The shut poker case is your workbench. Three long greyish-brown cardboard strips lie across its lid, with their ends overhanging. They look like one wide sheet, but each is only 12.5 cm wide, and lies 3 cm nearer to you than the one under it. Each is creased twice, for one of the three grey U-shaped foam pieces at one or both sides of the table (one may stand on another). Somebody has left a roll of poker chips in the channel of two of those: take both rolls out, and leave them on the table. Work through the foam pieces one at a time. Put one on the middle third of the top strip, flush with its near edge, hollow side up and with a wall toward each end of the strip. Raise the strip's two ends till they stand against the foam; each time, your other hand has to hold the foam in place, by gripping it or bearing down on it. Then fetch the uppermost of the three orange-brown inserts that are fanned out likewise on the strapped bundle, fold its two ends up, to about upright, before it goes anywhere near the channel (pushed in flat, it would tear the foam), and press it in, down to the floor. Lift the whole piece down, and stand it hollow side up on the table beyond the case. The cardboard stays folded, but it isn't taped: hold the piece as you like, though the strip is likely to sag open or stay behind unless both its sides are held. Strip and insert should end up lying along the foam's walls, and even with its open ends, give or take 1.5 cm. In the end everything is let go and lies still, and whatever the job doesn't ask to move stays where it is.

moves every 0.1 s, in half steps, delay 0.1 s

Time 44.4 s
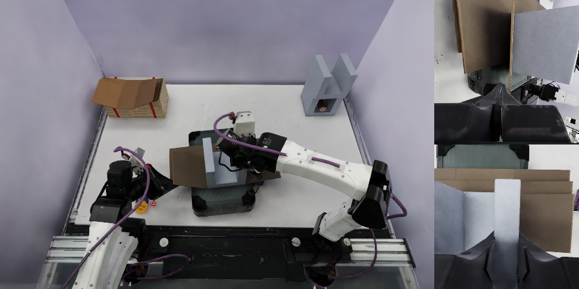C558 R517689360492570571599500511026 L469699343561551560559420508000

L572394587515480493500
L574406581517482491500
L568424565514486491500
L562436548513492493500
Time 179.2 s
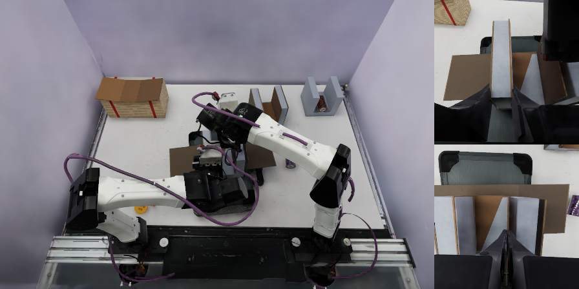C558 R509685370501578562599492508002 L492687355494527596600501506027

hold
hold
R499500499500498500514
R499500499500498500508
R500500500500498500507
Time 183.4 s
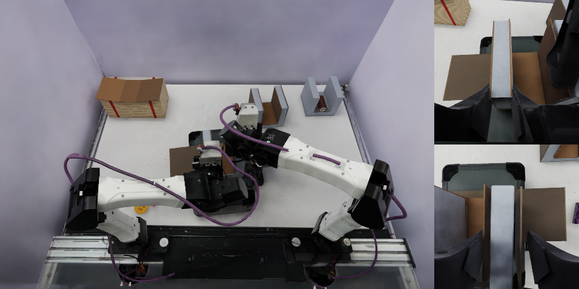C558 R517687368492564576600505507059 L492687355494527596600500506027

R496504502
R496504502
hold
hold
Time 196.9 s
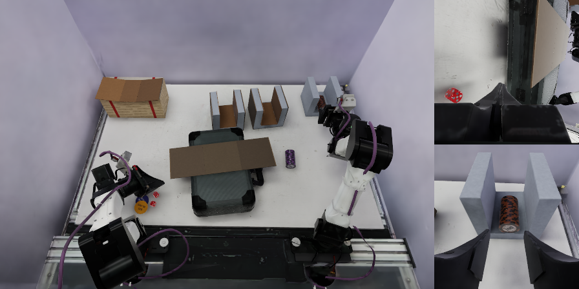C558 R613719432499508600600502501050 L449723353561548563557418507000

R504504498
R504502498
R504502498
R504502498
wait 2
R502510516
R504518531
R504524545
R503528547
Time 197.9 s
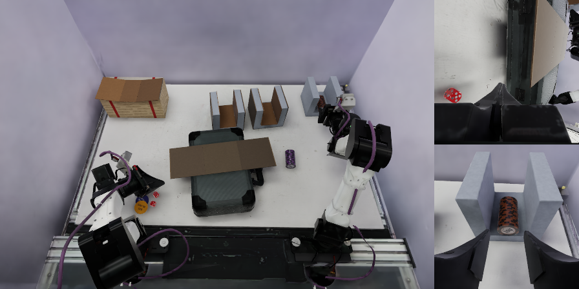C558 R614720436499507600600502501050 L449723353561548563557418507000

R498530540
R492528534499502501500
R491536521
R490544513496502502500
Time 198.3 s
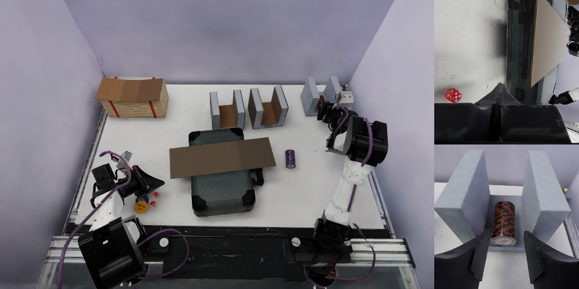C558 R615724441498508600600502501050 L449723353561548563557418507000

R492530506
R494510506
R496490507
R496488507
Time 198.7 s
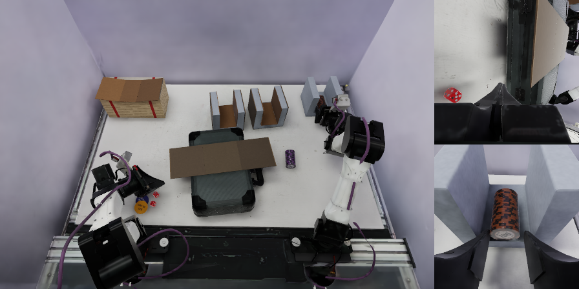C558 R615730441499511599600503501050 L449723353561548563557418507000

R494490506
R494490506
R494490506
R496492504
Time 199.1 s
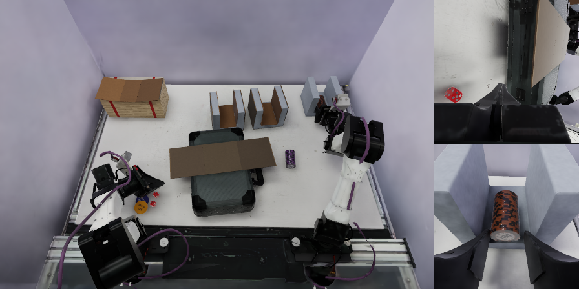C558 R614729442499510600600502501050 L449723353561549563557418507000

R500494503
hold
hold
R501500499501500501476
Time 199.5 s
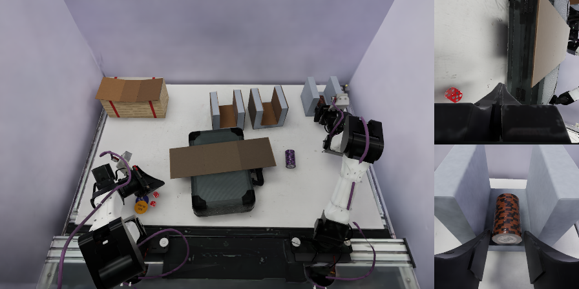C558 R614728442499509600600502501050 L449723353561549563557419507000

R501500499500500500476
R501500499500500500482
R501502499499500501488
R501502499499500501488
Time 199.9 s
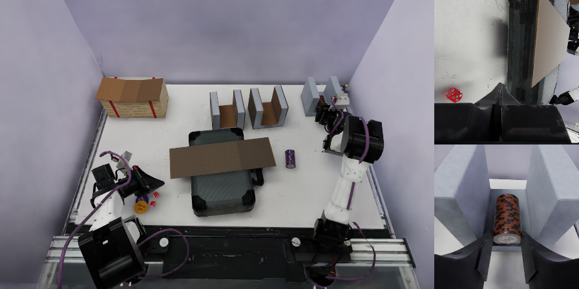C558 R614728442499509600600502500039 L449723353561549563557419507000

R500502500499500501488
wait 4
R500480500507500498490
R501460501514500497490
R501440501520500494490
R501420501527500492490
R503404494528500491490
R501388487528500491490
R502378466524500492490
R503366450520500494490
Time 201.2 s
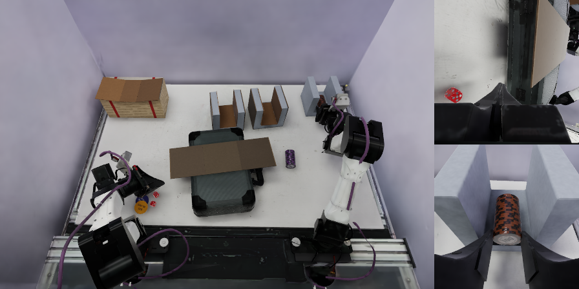C558 R613726440499508600600502501039 L449723353561549563558419507000

R502372433518500495490
R504390424515498495490
R509430412513498495490
R509462404508498497490
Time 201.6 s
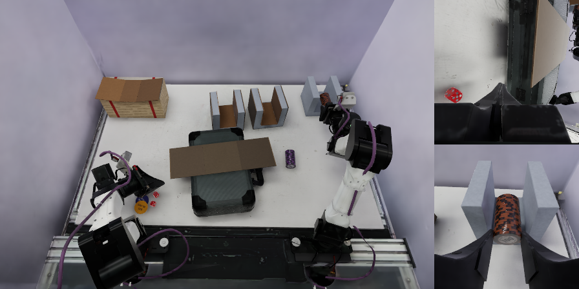C558 R614714430501506600600501499039 L449723353561549563558419507000

R519492410506498497490
R528502421507498496490
R538502442510496495490
R543504455511496491490
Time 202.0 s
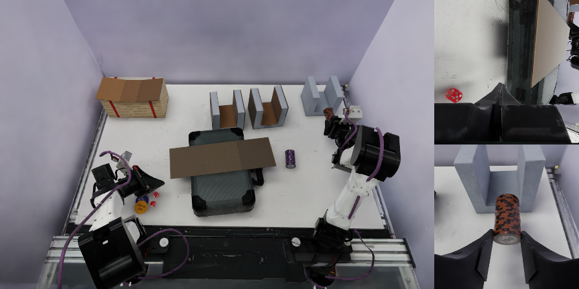C558 R618723416503514599600505496039 L449723353561549563558419507000

R528512471511494491490
R511528480508492491490
R495532487508492491490
R491524495512492490490
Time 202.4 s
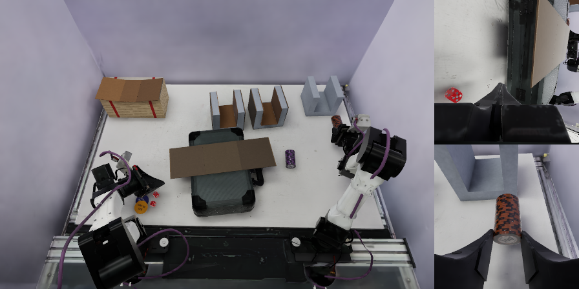C558 R624730412504516599600507495039 L449723353561549563558419507000

R491516497517492488490
R494510500518494487490
R494506497512494490490
R494504497507496493490
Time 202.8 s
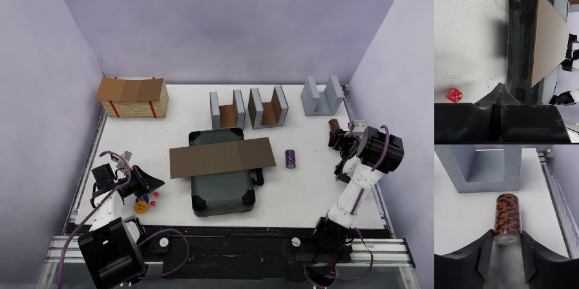C558 R624734413503510599600504497039 L449723353561549563558419507000

R496502496501496496490
R496502496
R496502496
R496502496
R496502496
